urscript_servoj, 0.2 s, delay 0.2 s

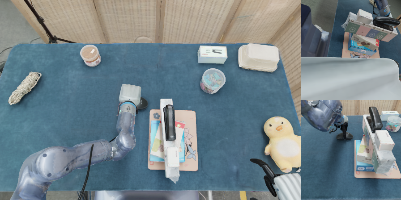R joints -3 -52 -9 -105 -107 91 4, 219 -330 210, 22 77 -60, 93 2 36, 104, tips -34 66 138, -40 155 144, -43 71 94, -50 77 71, -59 81 52. L joints -89 -106 -13 -55 -22 50 68, 523 48 36, 0 -12 -99, 100 1 -1, 80, tips -12 76 136, -3 142 153, 13 75 101, 26 80 83, 41 83 71. Camera 230 -24 836, 36 1 -93, 2 -100 -1
servoj([-0.0541, -0.9091, -0.1607, -1.8329, -1.8755, 1.5911, 0.0660]) # right
rq_move(0) # right
set_thumb([-0.034, 0.066, 0.138]) # right
set_index([-0.040, 0.155, 0.144]) # right
set_middle([-0.043, 0.071, 0.094]) # right
set_ring([-0.050, 0.077, 0.071]) # right
set_little([-0.059, 0.081, 0.052]) # right
servoj([-1.5504, -1.8491, -0.2318, -0.9616, -0.3762, 0.8769, 1.1846]) # left
rq_move(61) # left
set_thumb([-0.012, 0.076, 0.136]) # left
set_index([-0.003, 0.142, 0.153]) # left
set_middle([0.013, 0.075, 0.101]) # left
set_ring([0.026, 0.080, 0.083]) # left
set_little([0.041, 0.083, 0.071]) # left

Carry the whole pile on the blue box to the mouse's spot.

servoj([0.2863, -0.9855, -0.0671, -1.8457, -1.5928, 1.1933, 0.0717]) # right
servoj([-1.3369, -1.5782, -0.2509, -1.4784, -0.0330, 0.9030, 0.9121]) # left
rq_move(21) # left
set_thumb([-0.012, 0.073, 0.138]) # left
set_index([-0.003, 0.146, 0.152]) # left
